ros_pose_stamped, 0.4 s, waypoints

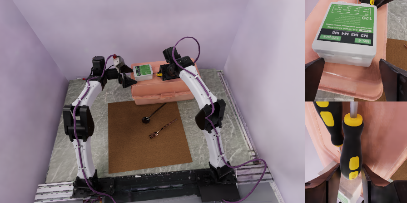R 529 -87 235, 58 7 -81, -81 -9 -59, 31. L 530 77 236, 21 -97 -14, -98 -21 1, 85. Camera -117 5 946, 55 -3 -84, -8 -100 -2
right_pose: {position: {x: 0.5288, y: -0.0866, z: 0.2349}, orientation: {x: -0.710, y: 0.633, z: -0.203, w: 0.231}}
right_gripper: {position: 0.0311}
left_pose: {position: {x: 0.5300, y: 0.0774, z: 0.2361}, orientation: {x: 0.590, y: -0.473, z: 0.508, w: 0.413}}
left_gripper: {position: 0.0847}

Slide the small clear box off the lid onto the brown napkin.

right_pose: {position: {x: 0.4522, y: -0.1211, z: 0.2615}, orientation: {x: -0.705, y: 0.666, z: -0.160, w: 0.183}}
right_gripper: {position: 0.0003}
left_pose: {position: {x: 0.5419, y: 0.0796, z: 0.2368}, orientation: {x: 0.595, y: -0.466, z: 0.515, w: 0.404}}
left_gripper: {position: 0.0849}
